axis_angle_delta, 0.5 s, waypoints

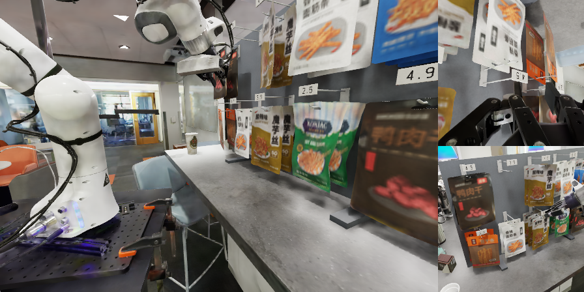R 418 183 402, 42 72 -55, -87 49 -2, 34. Camera 316 -531 291, 13 97 -19, 99 -14 -3

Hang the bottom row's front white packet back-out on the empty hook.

position: 3.5 0.6 -0.1; rotation: -0.71 0.71 -0.01 4.6; gripper: 3.4
